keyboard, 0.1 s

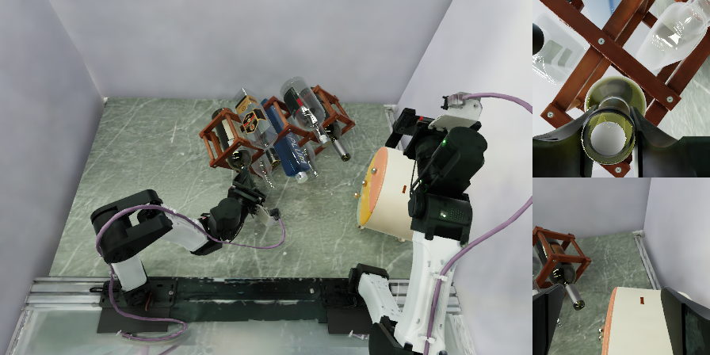R 353 525 454, 22 11 97, 98 1 -22, 87. L -26 799 497, 43 9 90, -12 99 -4, 27. Camera 947, 3 85 52, 100 -4 0

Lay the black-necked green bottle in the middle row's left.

L> d2 r16 w2 i3 l2 x27
